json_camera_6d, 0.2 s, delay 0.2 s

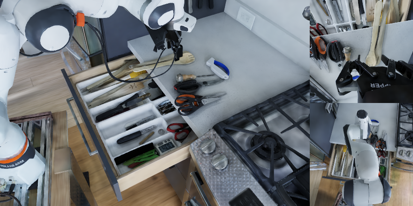R 82 -219 1139, 8 54 84, -35 -77 53, 79. Camera 798, 0 -66 -75
{"arm": {"position": [0.082, -0.219, 1.139], "rotation": [-0.935, 0.332, -0.126, -0.346, -0.774, 0.531], "gripper": 0.079}}

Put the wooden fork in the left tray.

{"arm": {"position": [0.125, -0.234, 1.170], "rotation": [-0.942, 0.311, -0.131, -0.331, -0.780, 0.531], "gripper": 0.079}}
